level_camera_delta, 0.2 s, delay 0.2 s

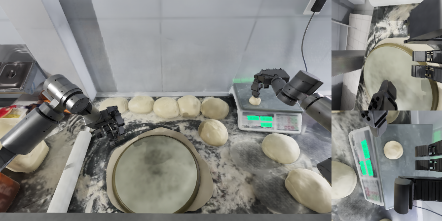R 502 543 654, 0 100 1, -74 0 -67, 75, tips -59 -50 146, -80 -136 145, -57 -156 143, -6 -90 64. L -219 593 386, 59 53 -61, -49 84 24, 47, tips -57 82 129, -64 134 124, -42 161 129, -11 105 31. Base. Camera 751, -1 72 69, 100 1 0

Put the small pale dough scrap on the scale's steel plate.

done
